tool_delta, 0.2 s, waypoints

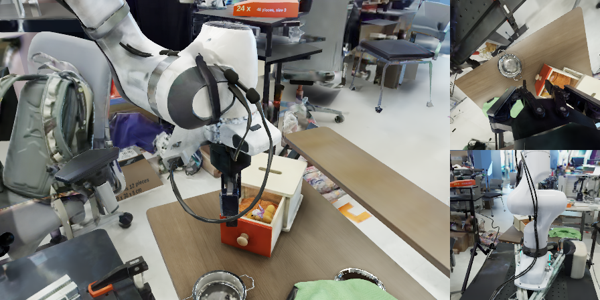R 14 453 542, 2 100 0, 5 0 100, 48. Camera 601, 0 50 86, 100 0 0

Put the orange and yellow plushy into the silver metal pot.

R478534503501503519501
